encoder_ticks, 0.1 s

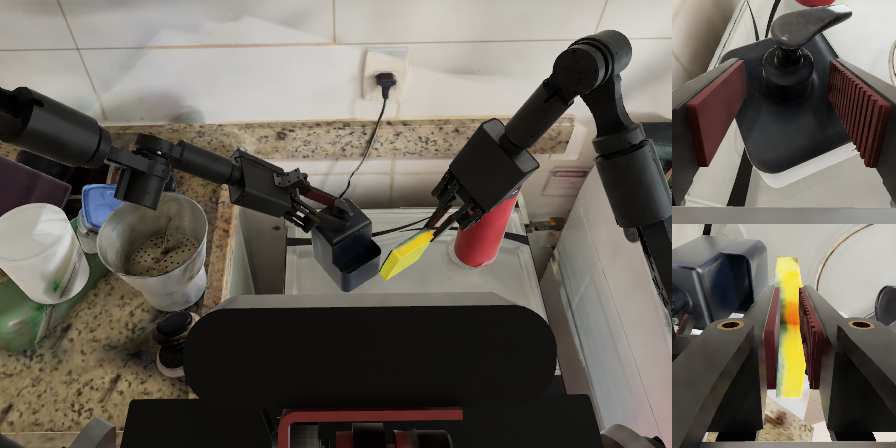R joints -56 73 100 -104 54 117 94, 465 -145 154, 5 38 -92, -77 -57 -28, 11. L joints -12 52 49 -87 -58 -20 -41, 562 21 83, 16 -74 -66, -98 -20 -1, 49. Camera -152 12 941, 63 1 -78, -1 -100 -2
1409,2879,3183,862,2664,3380,3123,11,1909,2639,2600,1054,1393,1818,1577,49

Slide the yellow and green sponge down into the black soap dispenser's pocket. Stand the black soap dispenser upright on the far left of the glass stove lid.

1455,2888,3148,926,2639,3376,3124,0,1905,2642,2607,1064,1425,1808,1552,6
